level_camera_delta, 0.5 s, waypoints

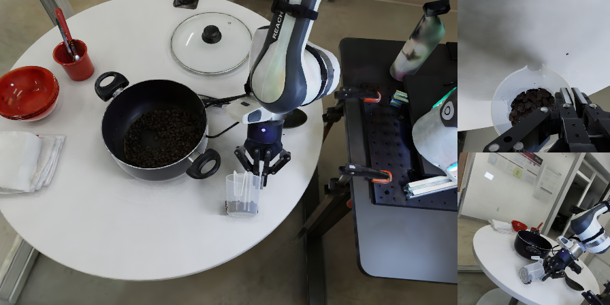R 74 734 291, -4 78 -62, 98 -7 -16, 7. Camera 775, 0 89 45, 100 0 0

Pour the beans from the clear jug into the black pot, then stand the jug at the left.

R515397499523502502493
